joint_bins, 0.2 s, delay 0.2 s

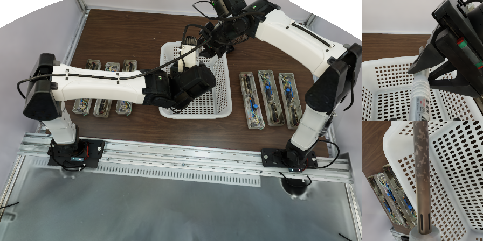R joints 43 108 103 -52 -18 77, 313 -36 211, 18 57 -80, -42 -69 -59, 23. L joints -79 105 86 -23 -59 -45, 233 -21 240, 92 -20 -35, -18 -98 12, 43. Camera -201 4 776, 40 1 -92, 5 -100 1

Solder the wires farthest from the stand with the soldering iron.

128 128 128 128 128 128 0 130 129 128 132 130 131 124
